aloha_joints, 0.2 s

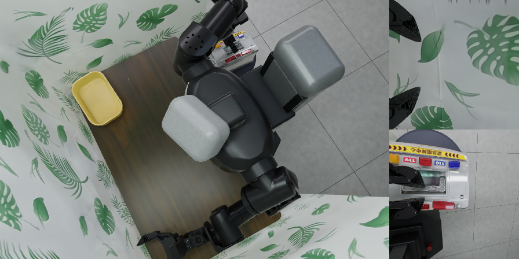R joints -109 -155 170 -78 163 -25 -29, -368 -406 -104, -31 24 -92, 9 97 23, 19. L joints 21 6 7 -139 9 40 -8, 479 234 239, 95 -14 -27, -14 -99 2, 92. Camera 186 123 1429, -10 -17 -98, -86 50 0
[0.364, 0.112, 0.121, -2.432, 0.158, 0.700, -0.131, 1.00, -1.909, -2.697, 2.970, -1.353, 2.841, -0.442, -0.502, 0.21]

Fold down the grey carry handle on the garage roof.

[0.364, 0.112, 0.121, -2.432, 0.158, 0.700, -0.131, 1.00, -1.883, -2.679, 2.955, -1.362, 2.838, -0.440, -0.517, 0.00]
